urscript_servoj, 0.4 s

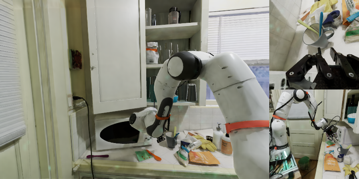R joints 4 26 -6 -119 -72 125 1, 576 -189 121, 9 -80 -59, -76 32 -56, 31. Camera -74 448 563, 85 -52 -9, -53 -85 -2
servoj([0.0661, 0.4451, -0.1082, -2.0856, -1.2521, 2.1902, 0.0149])
rq_move(166)

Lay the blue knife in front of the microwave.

servoj([0.0911, 0.4186, -0.1531, -2.1430, -1.3437, 2.0769, 0.0840])
rq_move(165)
